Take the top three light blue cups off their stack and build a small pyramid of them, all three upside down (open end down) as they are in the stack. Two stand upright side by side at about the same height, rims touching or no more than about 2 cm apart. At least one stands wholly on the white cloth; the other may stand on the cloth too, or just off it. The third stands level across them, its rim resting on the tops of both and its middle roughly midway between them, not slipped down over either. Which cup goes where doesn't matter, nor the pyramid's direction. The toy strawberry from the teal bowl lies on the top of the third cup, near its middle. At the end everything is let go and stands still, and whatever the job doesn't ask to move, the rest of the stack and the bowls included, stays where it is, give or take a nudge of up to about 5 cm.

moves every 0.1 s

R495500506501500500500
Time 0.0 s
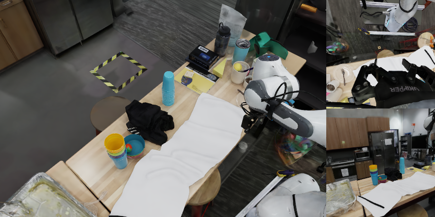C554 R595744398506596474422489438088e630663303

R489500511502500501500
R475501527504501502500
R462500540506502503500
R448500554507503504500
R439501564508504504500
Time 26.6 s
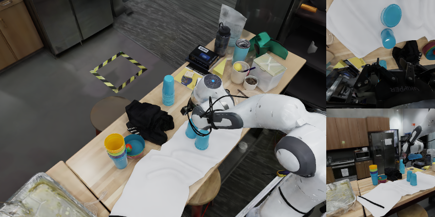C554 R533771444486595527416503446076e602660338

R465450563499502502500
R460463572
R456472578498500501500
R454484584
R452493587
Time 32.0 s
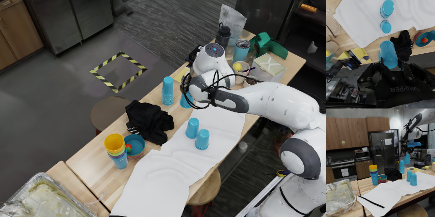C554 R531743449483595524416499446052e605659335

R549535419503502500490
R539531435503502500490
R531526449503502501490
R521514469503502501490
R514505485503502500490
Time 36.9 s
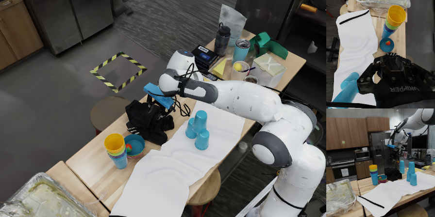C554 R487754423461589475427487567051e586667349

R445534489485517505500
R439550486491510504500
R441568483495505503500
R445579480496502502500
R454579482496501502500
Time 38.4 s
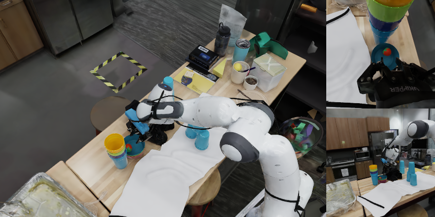C554 R462793414455585472437492577050e567682360

R494502498
R497502498
hold
hold
R502499500
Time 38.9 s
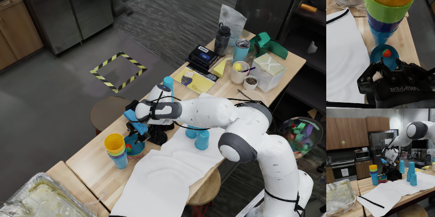C554 R460794414454584471436492577050e566683360

R502498500
R501499499
hold
hold
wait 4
R499504496501502502500
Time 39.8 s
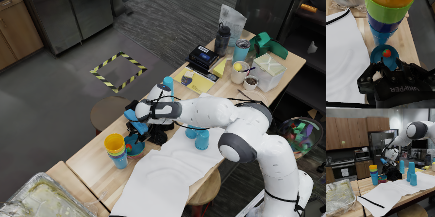C554 R460794413454584470436492576050e566683360

R497509493502504505500
R493518490503505505500
R490526487504505504500
R487530487504503502500
R484532488503502502500
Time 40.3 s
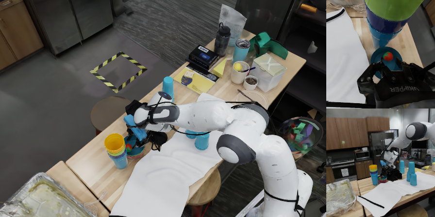C554 R457800409449582473440488579050e564685360

R486528492
R487523496
R490514501
R491506504
R493502505
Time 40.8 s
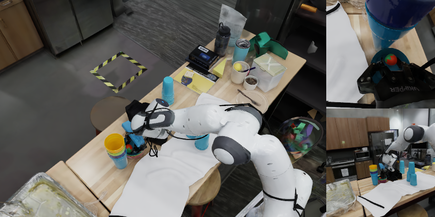C554 R454807407449582474440488579050e561688361

R494500504
R495501504
R496501503
R496502502
R498501502
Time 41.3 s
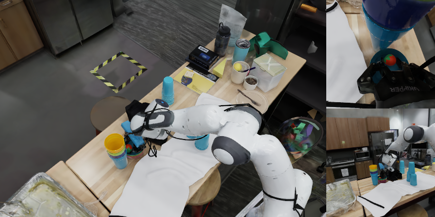C554 R453807407448582475441486579050e560688361

R499501502
hold
hold
hold
hold
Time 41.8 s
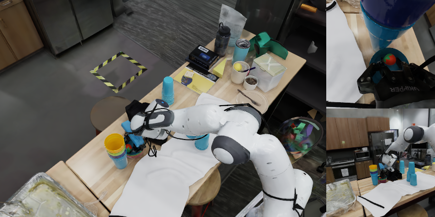C554 R453807408448582476441486579050e560689361

hold
hold
R500500499500500499460
R500500499500500499460
R500501499500500499460
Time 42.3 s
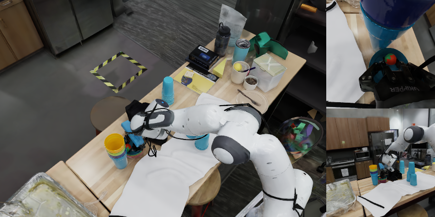C554 R453807408448582476441486579038e560689361

R501501499500500499463
R501501499500500499463
R501501499500500499463
R507491502
R513482504
R522467508
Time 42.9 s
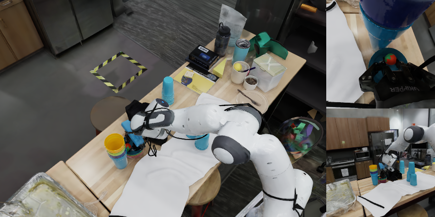C554 R453807409448582476441485579038e561689361

R531454510
R540443508
R547437505
R553430502498499498490
R557426499498499497490
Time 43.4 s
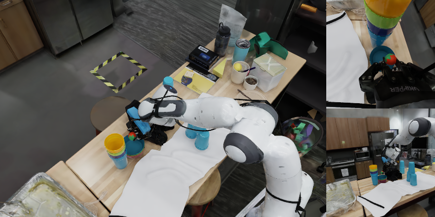C554 R462786415446581477441484579038e571678357

R560423497498500497490
R562421496499500497490
R563422496499500497490
R564424496499500497490
R570432498498501497490
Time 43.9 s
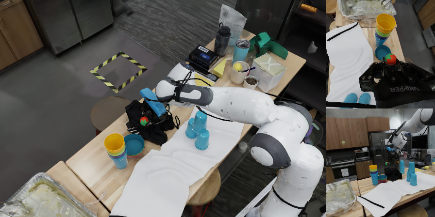C554 R477760418446581476440484579038e585667348

R575440500498501497490
R584455502499501497490
R590468504499501497490
R594483504
R595493504
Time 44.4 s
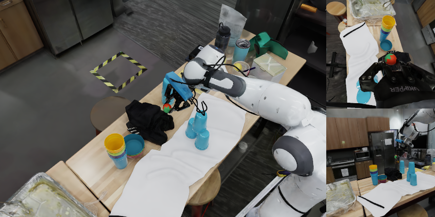C554 R504741424447581477442485580038e600661339

R595499504
R594501504
R588504503
R582505502
R564507498
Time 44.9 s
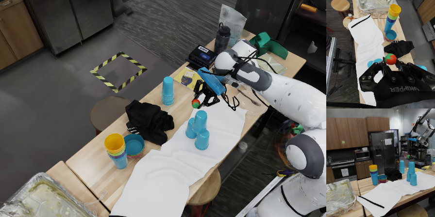C554 R539742430447582477443486581038e610659335

R549507495
R529505492
R517502490500497499490
R510500489500497499490
R508499490
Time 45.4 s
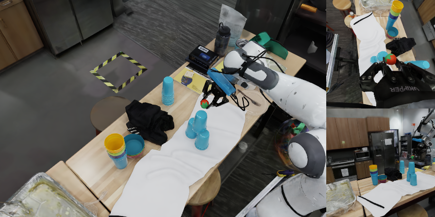C554 R546744431447581476442486580038e611659334

R508499490
R509499491
R508499492
R506498494
R504499496
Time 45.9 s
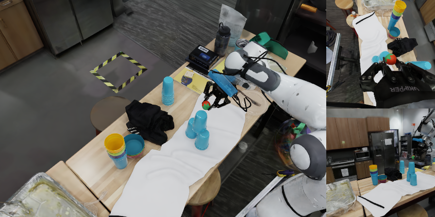C554 R548744429448582475440486579038e612659333

R502500499
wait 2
R499501502
R499501502
R499501502
R499501502
R499501502
R499501502
R499501502
R492506498
R485511494
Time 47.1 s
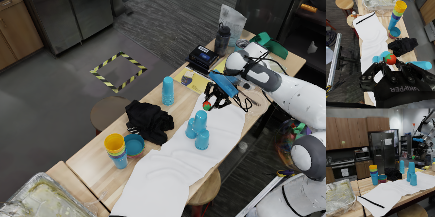C554 R549744428448582475440486579038e613659332

R483516493
R483519494
R486516497
R490511500
R492505501501502502490
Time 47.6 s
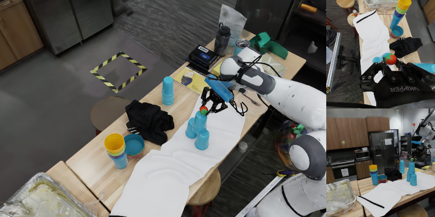C554 R546750426450583474439488578038e611659333

R492501502501502502490
R492500501501502503490
R492499501501502503490
R492499501501502503490
R493499500
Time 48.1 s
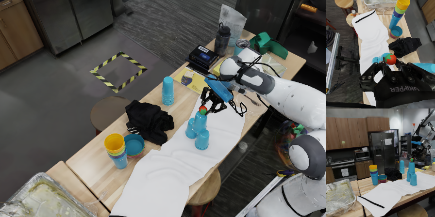C554 R545750427449582475440487579038e611659333

R495500499
R497499499
hold
hold
hold
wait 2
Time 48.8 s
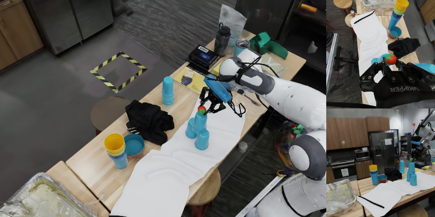C554 R544750427448582476441486579038e611659333

hold
R501500499500500500525
R501500500500500499525
R501501500500500499525
R501501500500500499517
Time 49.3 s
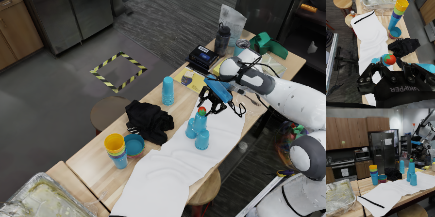C554 R544750426448582476441486579059e612659332

R501501500500500499507
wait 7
R506492503
R511484505
R517470508500500500509
R521459510499500500509
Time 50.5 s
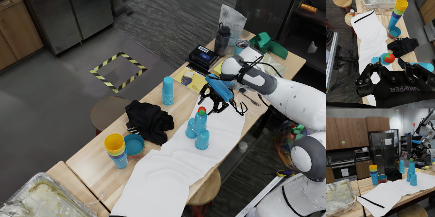C554 R546747428448582477440485579068e612659331

R520449508498500500512
R517443506498500500506
R512451504498500499507
R509460502
R506476501497500498500
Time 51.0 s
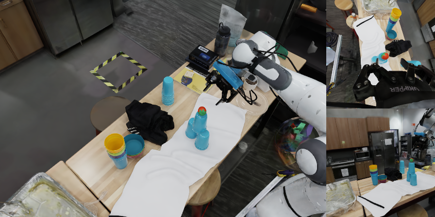C554 R550730429447582478441483579080e615658329

R505488501497500498500
R504495501497500499500
R504498500497500499500
R504498500497499499500
R504498500497499499500
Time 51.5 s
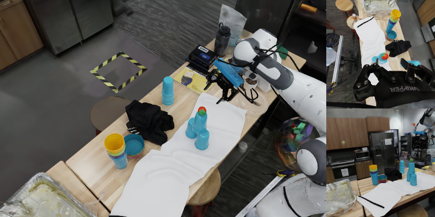C554 R550728429447582477441484579080e615658328

R503498502497500499500
R502499503
R501500503
R500501502
hold
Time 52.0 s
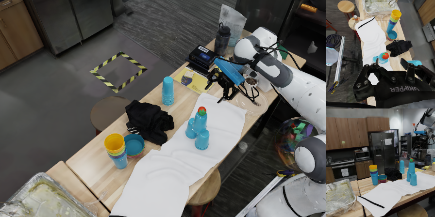C554 R551727430448582476441486579080e614658330

hold
hold
hold
hold
hold
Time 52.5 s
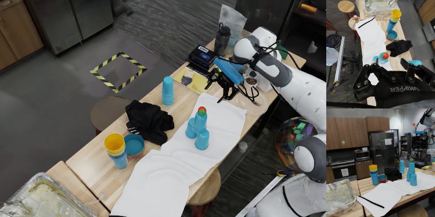C554 R551727430448582475441486579080e614659330

hold
hold
hold
hold
hold
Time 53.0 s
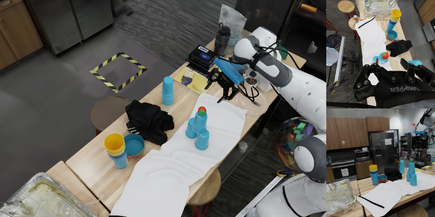C554 R551727430448582475441486579080e614659330

hold
hold
hold
hold
hold
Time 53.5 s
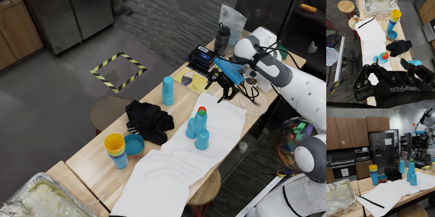C554 R551727430448582476441486579080e614658330

done
